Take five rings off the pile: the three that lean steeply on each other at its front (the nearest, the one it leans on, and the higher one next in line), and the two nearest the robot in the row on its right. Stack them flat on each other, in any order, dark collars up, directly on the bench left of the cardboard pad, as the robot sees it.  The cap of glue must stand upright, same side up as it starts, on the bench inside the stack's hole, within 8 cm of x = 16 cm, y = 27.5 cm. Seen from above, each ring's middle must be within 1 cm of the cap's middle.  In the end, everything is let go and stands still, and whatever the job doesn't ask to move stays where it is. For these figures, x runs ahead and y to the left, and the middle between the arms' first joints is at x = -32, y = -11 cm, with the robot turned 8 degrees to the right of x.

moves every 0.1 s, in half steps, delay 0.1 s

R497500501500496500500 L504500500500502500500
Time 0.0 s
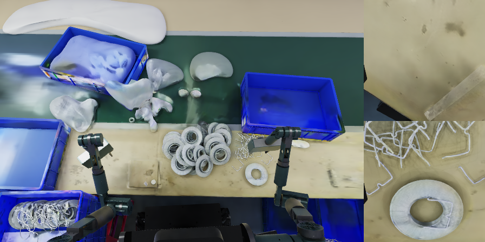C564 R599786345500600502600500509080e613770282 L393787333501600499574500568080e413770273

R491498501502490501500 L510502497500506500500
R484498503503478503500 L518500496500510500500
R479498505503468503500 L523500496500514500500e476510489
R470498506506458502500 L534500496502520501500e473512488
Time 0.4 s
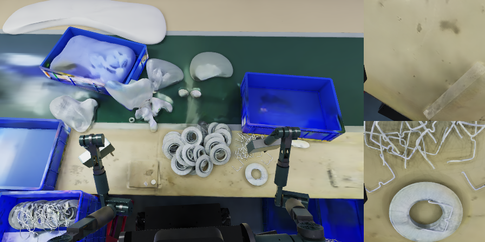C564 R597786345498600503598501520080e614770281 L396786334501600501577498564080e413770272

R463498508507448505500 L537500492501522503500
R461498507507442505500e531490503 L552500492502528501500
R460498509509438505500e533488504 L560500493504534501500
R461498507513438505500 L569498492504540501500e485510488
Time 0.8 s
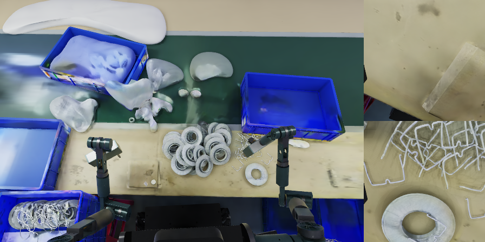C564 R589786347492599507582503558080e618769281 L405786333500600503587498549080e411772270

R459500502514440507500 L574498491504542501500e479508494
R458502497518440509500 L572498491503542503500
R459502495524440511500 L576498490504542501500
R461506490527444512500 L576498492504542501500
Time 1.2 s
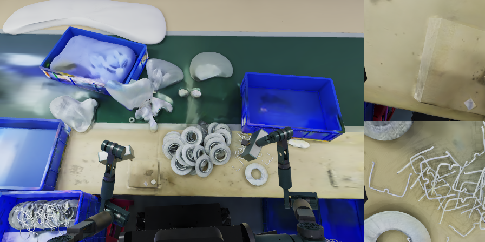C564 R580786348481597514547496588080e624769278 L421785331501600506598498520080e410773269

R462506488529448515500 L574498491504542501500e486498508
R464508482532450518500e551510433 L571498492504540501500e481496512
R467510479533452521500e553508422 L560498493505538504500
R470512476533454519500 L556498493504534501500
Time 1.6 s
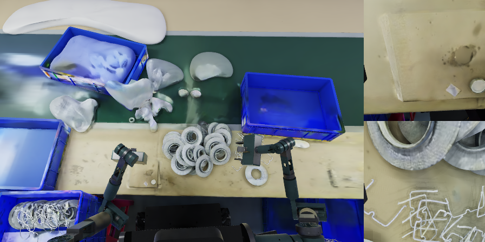C564 R571787346460588525510477597080e632772265 L438784330503600509599498489080e410773270

R470512476533456519500 L551500494502528501500
R472510477529462519500 L545500493501524503500e489492517
R477510481525468518500 L539500493501522503500e482490519
R480508484520474514500 L525500496504516501500
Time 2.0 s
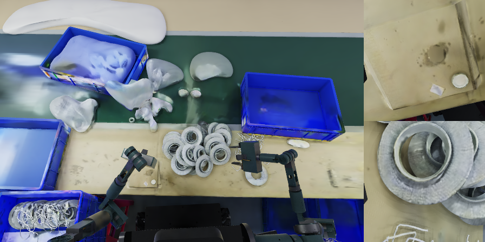C564 R564789341439573530486453587080e638773250 L449783329505599511595499469080e410771273

R484506486515480510500 L520500497502512501500
R488502491510486508500 L514502497499510502500
R493502495507492505500 L511502498499508502500e484492513
R496500499504496501500 L504504500e483494511
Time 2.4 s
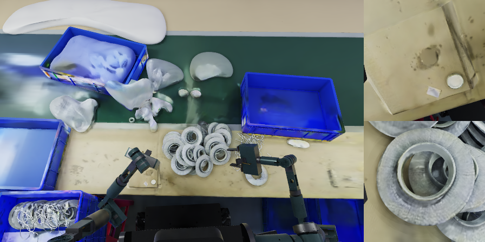C564 R561790339430566528478443579080e638774244 L453783328506599512592500461080e409770275

L496502500
hold
L498502499
L498504499
L497504497
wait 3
R496504500 L501508492500500500468
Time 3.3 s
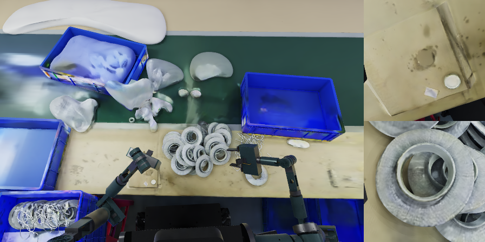C564 R561790339430565528478442579080e638774243 L454783328506599512591500459080e407770276

R489508502 L504514484497500501468
R479514505 L506530462492500504488
R469522508 L508542445490500503500
R462530511497500501500 L511560430490500505500e485526456
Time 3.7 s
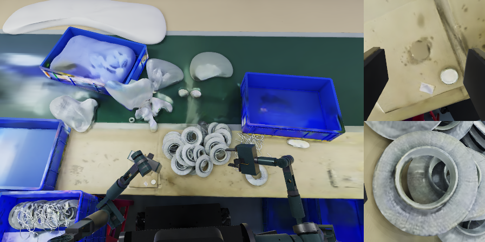C564 R558793340430565528478442579080e636775244 L455787323504600509591500459050e407772272

R459534512 L512572421487500506500e484528447
R469530514 L507574441490500505500
R482526515 L504572465495500502500
R491520514 L499556480
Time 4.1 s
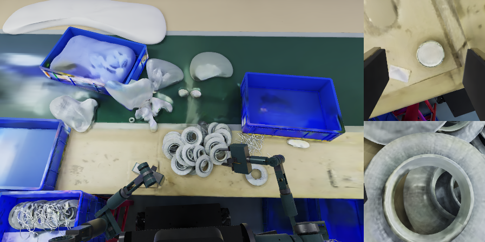C564 R551799343429565528478443579080e630777246 L457802310501600502591500459049e404777263

R496514509 L496538492
R497510507 L499526497
R498508506 L499516497e511506483
R499504502e506496507 L498506499e514506486
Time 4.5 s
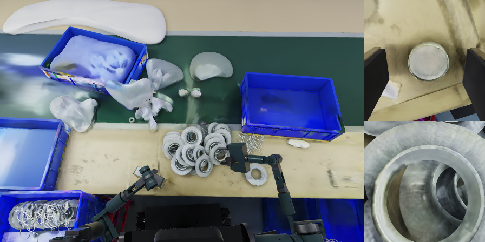C564 R550802345429565528478443579080e629777247 L457809309500600501591500459049e401779259

Re509496505 L501502496
hold
hold
hold
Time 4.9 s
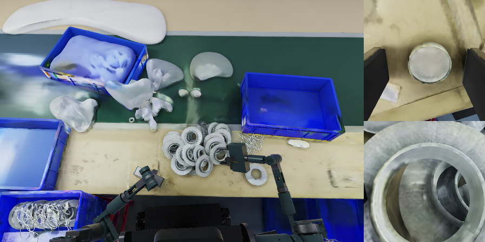C564 R550803345430565528478443579080e630777247 L457810309501600501591500459049e403779257

R500500500498500499495 L500500500500500500495
R500500500498500499495 L500500500500500500495
R499500502500500500492 L500500500500500500492
R500500500500500500492 L500500500500500500492
R500500500500500500492 L500500500500500500492
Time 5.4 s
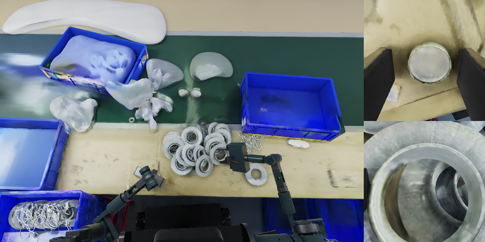C564 R550803345430565527478443579072e630777247 L457810309501600501591500459040e403779257

R500500500500500500492 L500500500500500500492
R500500500500500500492 L500500500500500500492
R500500500500500500495 L500500500500500500492
R500500500500500500495 L500500500500500500492
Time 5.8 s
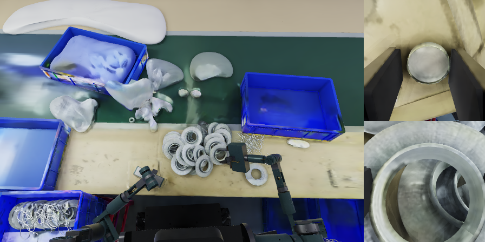C564 R550803345430565527478443579068e630777248 L457810309501600501591500459029e403779257

R500500500500498500506 L500500500500500500492
L500500500500500500492
L500500500500500500495
L500500500500500500495
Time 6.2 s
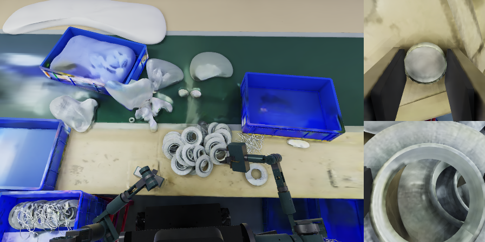C564 R550803345429565527478443579068e630777248 L457810309501600501591500459025e403779257

R503490499 L500494500500500500506
R507478498 L500486500
R515454495498502499500 L497472503500496500500
R521434491496504499500 L492460505
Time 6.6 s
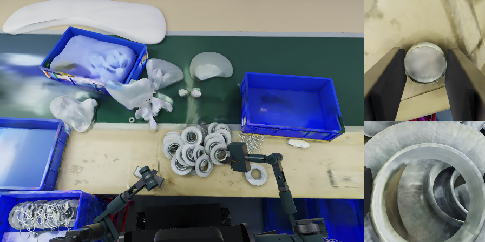C564 R551799344429566526478444580068e631776249 L456808308500600500592500460025e403779257

R502408488486510497500 L469460514500482500500
R482390485476514495500 L447466521500468500500
R428420488470518495500 L433482526501458498500
R378454489464522493500 L422494531500450500500
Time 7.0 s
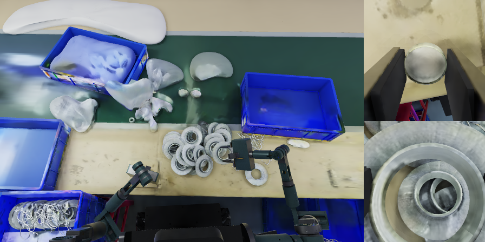C564 R549781341434571523484457589068e630774260 L448801311501600500597500476025e404779259

R359480484470516495500 L419500529500448500500
R354490484479510499500 L418500531500448500500
R354500480481510499500 L416500531500446500500
R356502480484508498500 L418500531500446500500
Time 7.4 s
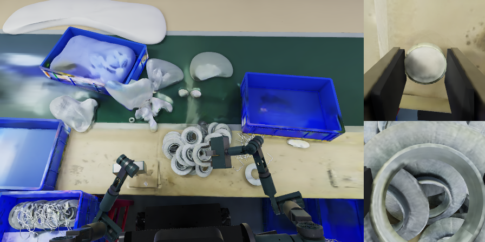C564 R520778338439578515496478597068e607773275 L431800318501600501599499516025e402779257

R356504478484508498500e396482527 L416500531500446500500
R357506476483508500500e397476523 L416500531500446500500
R361516472485506499500 L416500531500446500500
R363526466486506497500 L415498532500446500500
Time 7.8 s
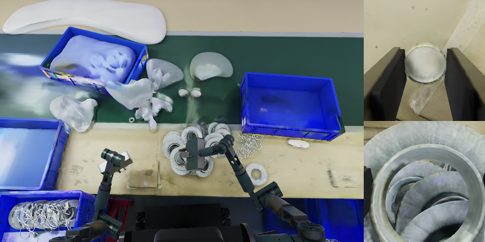C564 R491781334441580510503490599068e585770279 L412800324500600500584500554025e401779257

R368540459490504498500 L418500531500450500500
R373548452494502500500 L420502530500452500500
R384552450494500500500e452480501 L443524521500466500500
R391552455494500500500e460474511 L463548514500480500500
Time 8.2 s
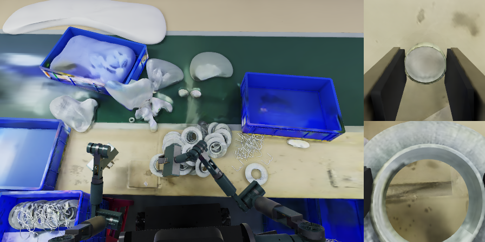C564 R463790326442581506506497600068e568767276 L396801331500600501560499580025e400777260

R430560472 L482550504500490500500
R459566483496500499500 L496542499
R481552489 L501530498
R498542495e518498520 L501520498
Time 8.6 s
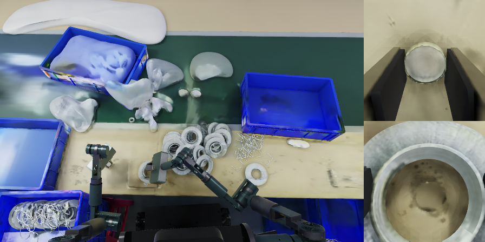C564 R450802321443582505507499600068e563764277 L392810333500600501554499584025e399778257

R501526498e524494528 L499514497
R506520502 L498510499e487502495
R501508503 L500506500e488500498
hold
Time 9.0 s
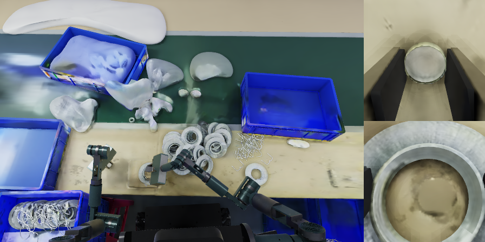C564 R449807321443582504507500600068e565764279 L392813333500600501554499584025e398778256

hold
hold
R500500500500500500514 L500498500500500500540
R500498500500500500513 L500498500500500500540
